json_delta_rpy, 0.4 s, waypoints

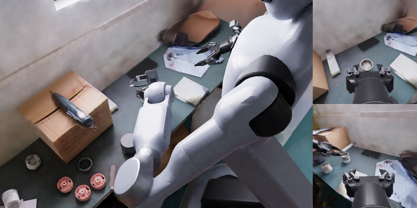R 297 -334 189, 79 20 -58, 24 -97 -1, 90. L 438 -106 135, 45 -62 -65, -79 -61 3, 69. Camera 36 691 1018, 28 -62 -74, -91 -41 0

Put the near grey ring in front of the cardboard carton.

{"left": {"position": {"x": 14.3, "y": -15.2, "z": -27.7}, "rotation": {"roll": 0.4, "pitch": -0.1, "yaw": -0.1}, "grip": 0.78}}
